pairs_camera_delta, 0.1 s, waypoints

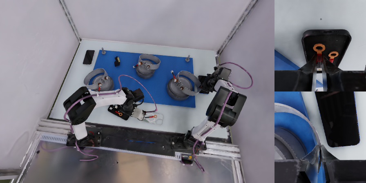R 429 -31 1006, -1 -14 99, 88 47 8, 5. L -87 123 971, 0 47 88, -45 79 -42, 8. Camera 937, -1 -47 -88

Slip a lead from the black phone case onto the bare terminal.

R: position x=+0 y=+1 z=+0 rotation rx=-0.2 ry=-0.6 rz=-0.1 grip=-5 | L: position x=+8 y=-20 z=-34 rotation rx=+0.6 ry=-0.1 rz=-0.8 grip=-8
